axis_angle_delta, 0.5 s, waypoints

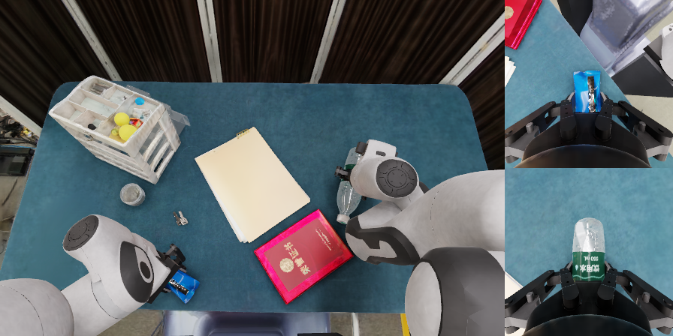R 512 -323 33, 32 -11 -94, -34 -94 -1, 56. L 253 174 29, -22 -27 -94, -79 62 1, 49. Camera 237 -28 856, 35 -1 -93, -2 -100 0

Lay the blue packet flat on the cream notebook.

right position: -0.1 -0.1 5.3; rotation: -0.66 -0.45 0.60 1.0; gripper: 1.6
left position: 1.3 0.0 4.2; rotation: -0.23 -0.96 0.19 0.4; gripper: 4.9
